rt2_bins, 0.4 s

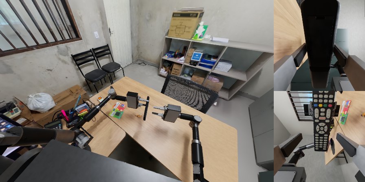R 543 -12 213, -1 100 1, 2 1 -100, 69. L 603 55 204, 0 -100 0, 1 0 100, 48. Base. Head 14 43. Camera 139 20 767, 71 18 -68, 24 -97 0

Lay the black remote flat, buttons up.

0 129 143 122 125 132 126 44 128 128 128 128 128 128 127 128 128 128 128 128
